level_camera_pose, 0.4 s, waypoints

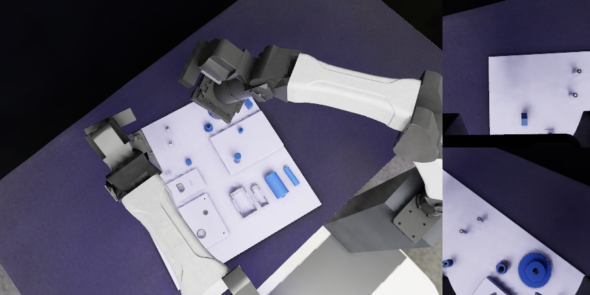R -1 771 336, -49 85 22, 39 -1 92, 43. L -177 795 189, -23 88 42, 88 1 47, 38. Camera 880, 0 95 30, 100 0 0
R500693334451585522539499592043 L456699297477588542588501547038

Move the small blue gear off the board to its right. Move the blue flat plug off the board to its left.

R497700330458589517536500593043 L457701297481590539590500545038
